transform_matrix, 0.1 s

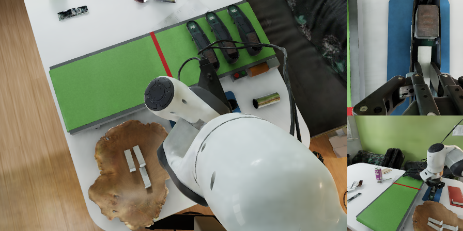R 507 85 53, 14 -36 -92, -93 -37 1, 18. Camera 298 178 854, 24 0 -97, 5 -100 1
matrix: 0.340 -0.930 0.137 0.507 -0.857 -0.366 -0.363 0.085 0.388 0.006 -0.922 0.053; gripper: 0.018

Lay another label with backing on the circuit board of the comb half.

matrix: 0.335 -0.932 0.137 0.507 -0.859 -0.362 -0.363 0.085 0.388 0.004 -0.922 0.053; gripper: 0.003
